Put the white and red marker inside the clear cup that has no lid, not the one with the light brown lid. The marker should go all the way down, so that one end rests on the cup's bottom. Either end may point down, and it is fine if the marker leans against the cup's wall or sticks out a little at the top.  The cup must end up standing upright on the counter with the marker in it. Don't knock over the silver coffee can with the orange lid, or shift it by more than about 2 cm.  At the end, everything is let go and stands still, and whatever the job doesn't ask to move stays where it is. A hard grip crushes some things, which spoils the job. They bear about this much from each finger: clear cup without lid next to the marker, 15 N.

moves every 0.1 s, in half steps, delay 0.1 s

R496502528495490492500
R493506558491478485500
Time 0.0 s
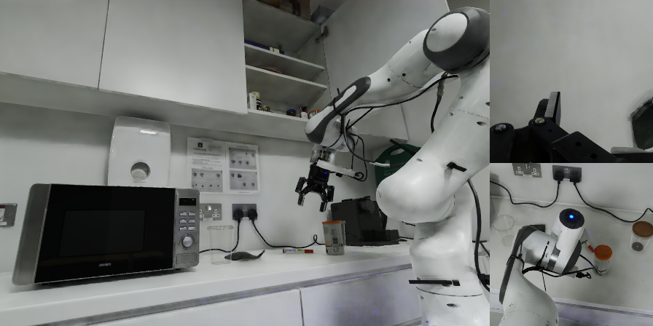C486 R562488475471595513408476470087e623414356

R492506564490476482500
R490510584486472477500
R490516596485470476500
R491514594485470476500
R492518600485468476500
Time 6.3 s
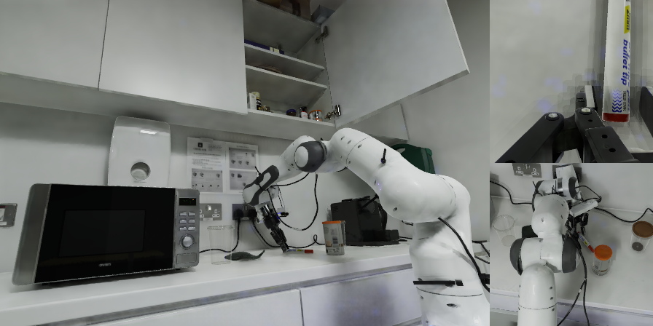C486 R549528543538590481459498409039e572443450

R497508501503504502470
R498504496502504501479
R499504494502502501480
R499504494501502503480
R499504494
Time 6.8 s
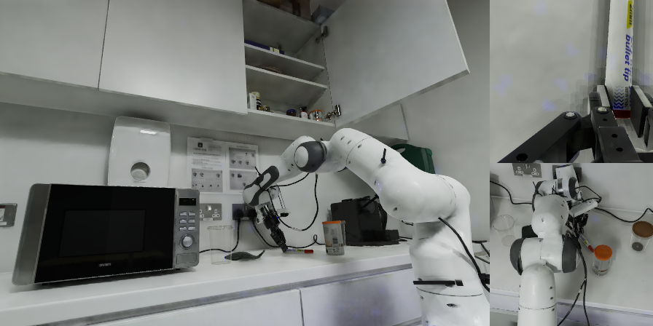C486 R549529545538591483458500409020e572443450

R499504494
R499504494
R499504494
R499504494
R499504494
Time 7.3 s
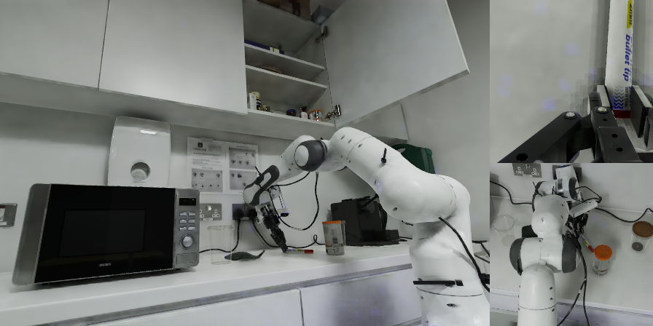C486 R549529545537591483458501409020e573442449

R474470478502500508490
R446436462505500518490
R419406445509498530490
R408380433514498538490
R408370426516498541490
R412370419516498541490
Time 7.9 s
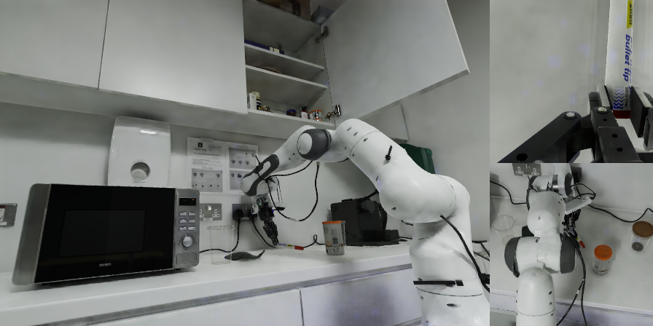C486 R536519540523597489458500409020e575433443

R416380417514498540490
R417388415514496538490
R415396418514496538490
R414400420514496538490
R410402422515498539490
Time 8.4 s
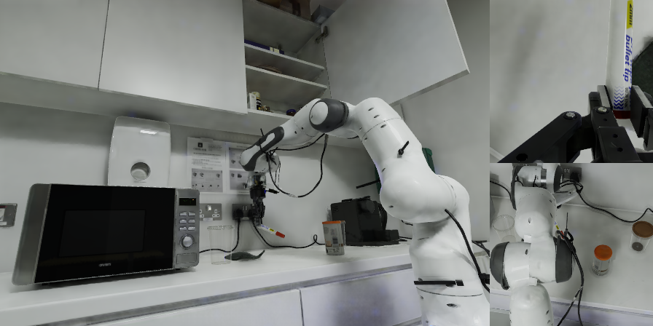C486 R516497528497600500460499408020e582418427

R410402422515498539490
R407402423515498539490
R407404423515496539490
R439432443511496527490
R472460465506498516490
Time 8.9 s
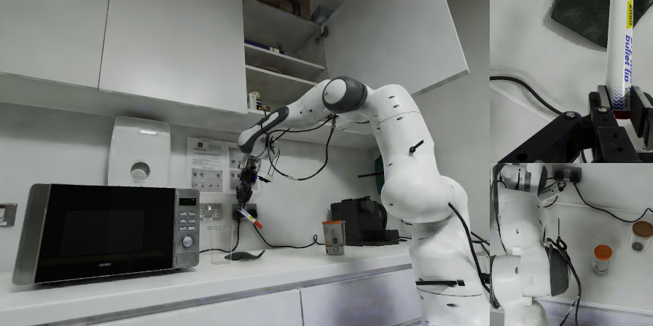C486 R496480515472595511461499408020e587411414

R495482485503498507490
R504492498
R502494501
R502490501
R502488501
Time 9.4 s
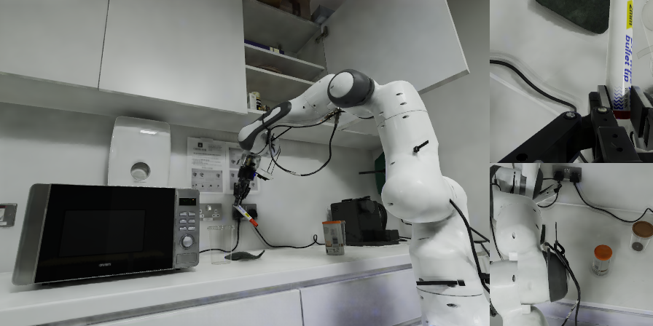C486 R494478512468594513461499408020e589409410

R502490501
R502492501
R502496501
hold
hold
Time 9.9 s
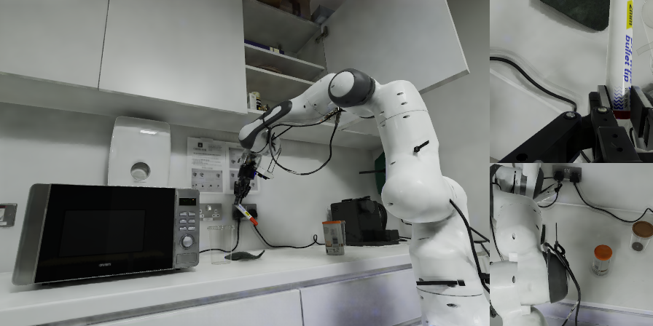C486 R495476512467593513461499408020e590409409

hold
hold
hold
R469480482502500511490
R442458465508498524490
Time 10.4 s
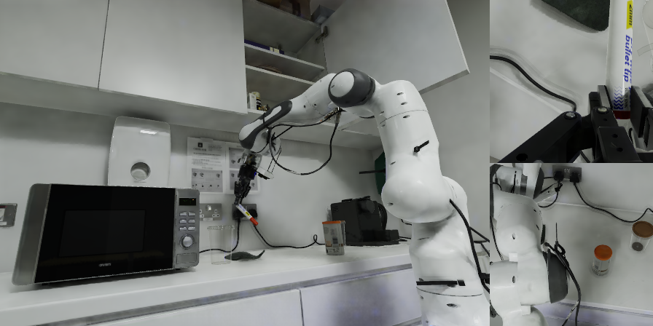C486 R494476512466593513462499407020e590409409

R424446455513498532490
R423444450517498533490
R441458452516500527490
R442466453516500530490
R442470453518502535490
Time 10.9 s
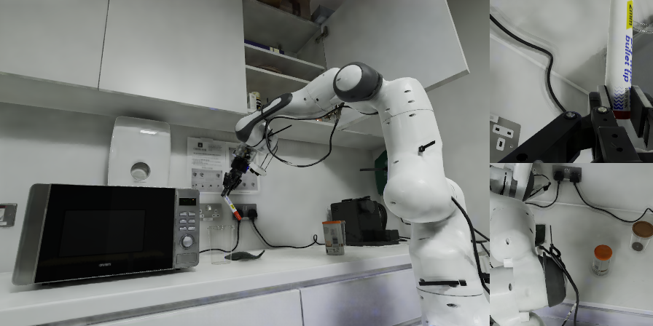C486 R480466505449585517464497407020e591408404

R454480461516502530490
R455490459519502534490
R454494458521500538490
R469528460518502531490
R490564465515502521490
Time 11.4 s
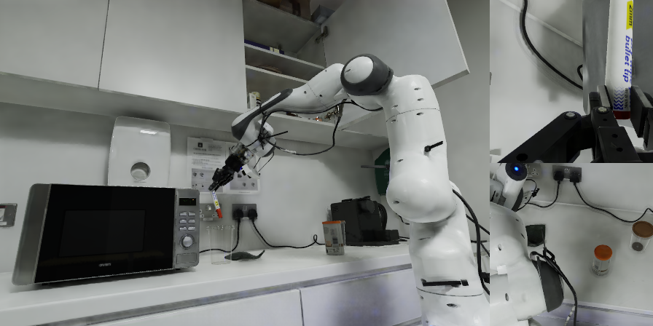C486 R468461498430568523466497406020e593407400

R505562477512504510490
R520572487509504504490
R526576493507504500490
R525574495506504499490
R525584495506504499490
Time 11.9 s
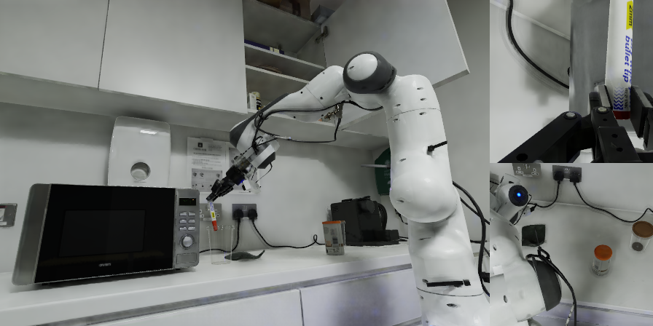C486 R468473493425561525466498406020e592406399

R524588496506504499490
R520578499505504496490
R519572500506504494490
R518562502505504496490
R516554501505504496490
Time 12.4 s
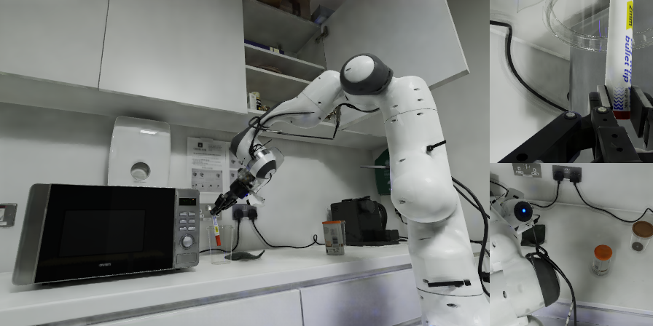C486 R471486492425561525466498406020e590407400

R515548503505504496490
R515544503505504496490
R515538503505504496490
R514532504504504493490
R512530503504504493490
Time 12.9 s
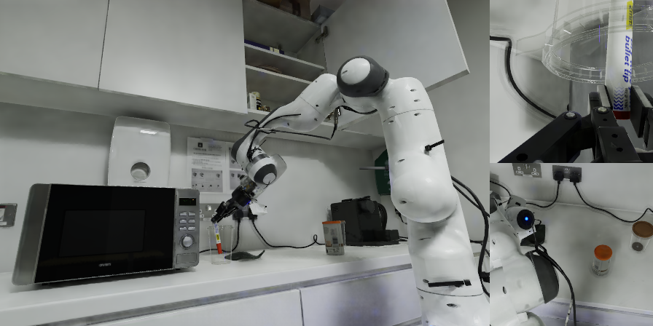C486 R472493491424560526466498406020e588408401

R512528503503504495490
R513528502503504495490
R513530502503504495490
R515528503503504495490
R512524503503504495490
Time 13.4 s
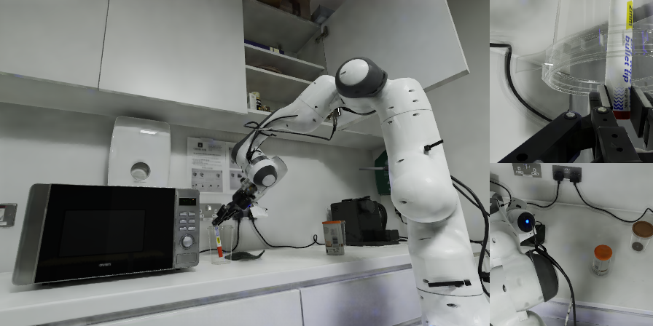C486 R472495491424560526466498406020e588408402

R512520503504504493490
R511516505504504493490
R511514505503504495490
R511514502503504495490
R511514502503504495490
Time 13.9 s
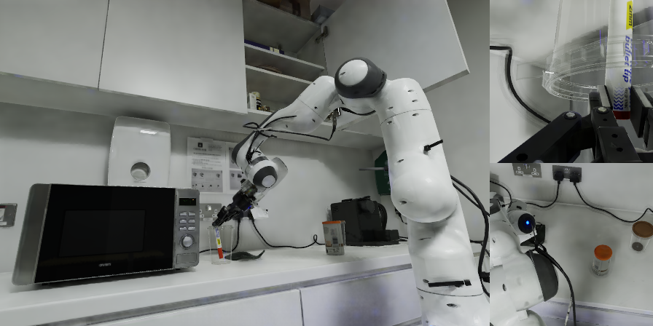C486 R473496491424560526466498406020e587408402

R509514501502502494490
R504510501
R503506499
hold
hold
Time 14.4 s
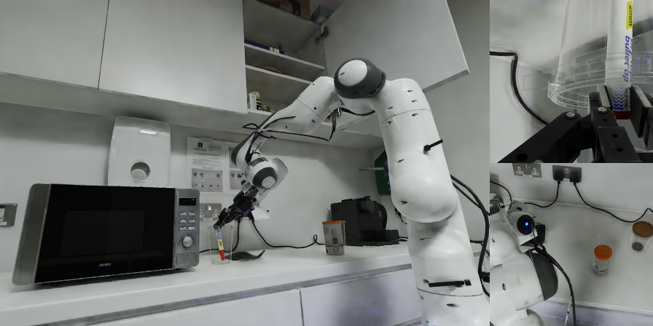C486 R474498492426561528465500406020e587408403

hold
hold
hold
hold
hold
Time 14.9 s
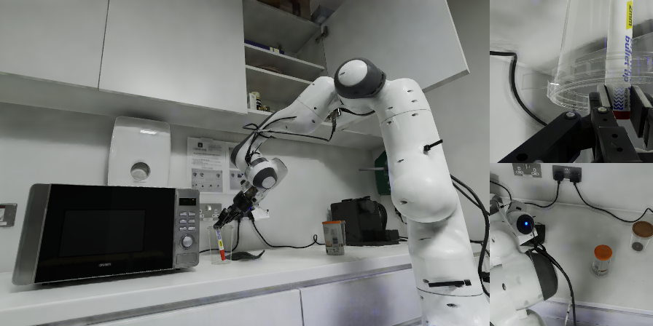C486 R474498492426562528466501406020e587408402

hold
hold
hold
R502498501500500500514
R502498501500500500508
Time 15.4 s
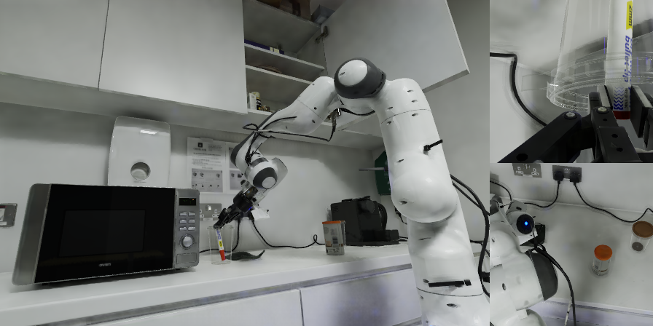C486 R474498492426562527465500406020e587408402

R500498500500500500508
hold
R501496498
R501496498
R507486497
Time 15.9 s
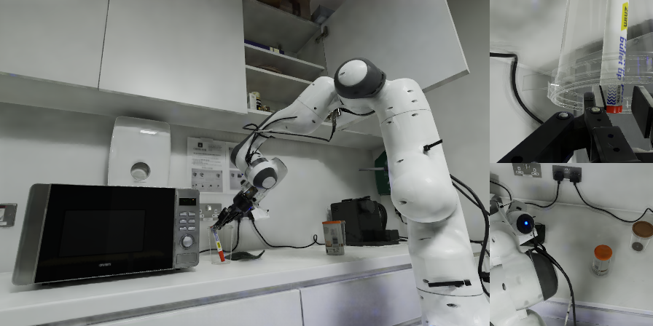C486 R474498492427562527465500406027e587408402

R509478497
R520458491
R528444487
R538424479
R545410475
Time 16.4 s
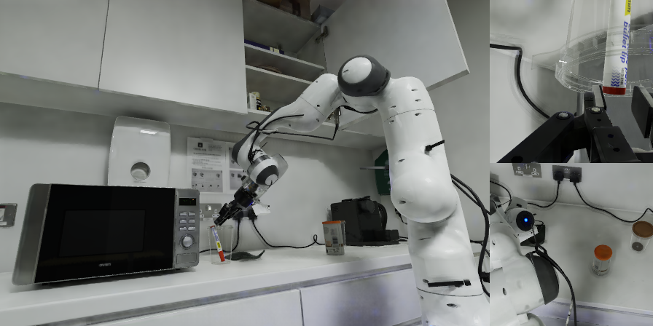C486 R476493492427562529464501407027e590407400

R551402469498498503540
R556402465495496504540
R544432469496496502540
R531464475494496501540
R518492480494496501540
